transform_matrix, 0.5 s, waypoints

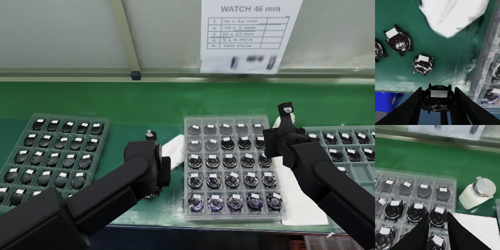R 637 -184 95, 75 15 -65, 19 -98 0, 24. L 500 140 52, -2 -1 -100, 6 -100 1, 45. Camera 287 28 670, 55 4 -84, 3 -100 -3
right matrix: 0.634 0.191 0.750 0.637 0.121 -0.982 0.147 -0.184 0.764 -0.003 -0.645 0.095; gripper: 0.024
left matrix: 0.998 0.065 -0.021 0.500 0.065 -0.998 -0.007 0.140 -0.022 0.006 -1.000 0.052; gripper: 0.045

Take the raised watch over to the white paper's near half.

right matrix: 0.574 0.251 0.779 0.583 0.149 -0.968 0.202 -0.117 0.805 0.000 -0.593 0.095; gripper: 0.041
left matrix: 0.976 0.217 -0.002 0.519 0.217 -0.976 0.003 0.092 -0.001 -0.003 -1.000 0.074; gripper: 0.039
